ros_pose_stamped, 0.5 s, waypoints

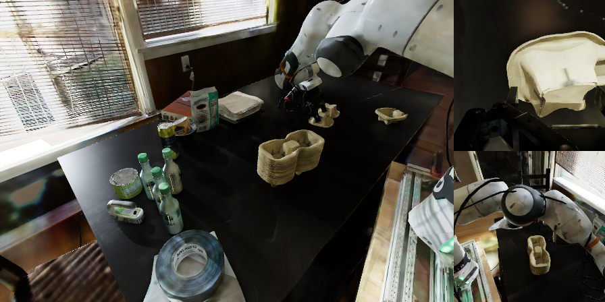R 421 -529 34, -50 -14 -86, 2 -99 16, 83. Camera 199 506 540, 50 -64 -58, -80 -59 -4
pose: {position: {x: 0.4209, y: -0.5288, z: 0.0336}, orientation: {x: 0.963, y: -0.012, z: -0.257, w: 0.078}}
gripper: {position: 0.0831}

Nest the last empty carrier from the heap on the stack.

pose: {position: {x: 0.4231, y: -0.5371, z: 0.0264}, orientation: {x: 0.964, y: -0.011, z: -0.252, w: 0.089}}
gripper: {position: 0.0377}
